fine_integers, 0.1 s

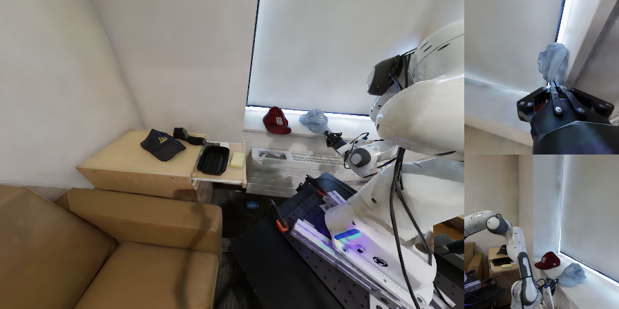R 365 -593 68, 92 -36 17, 11 -18 -98, 3. Camera 72 400 480, 63 -45 -63, -54 -84 5
36533,-59347,6776,-10144,12887,-16705,265

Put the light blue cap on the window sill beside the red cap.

36531,-59389,6770,-10151,12894,-16707,304
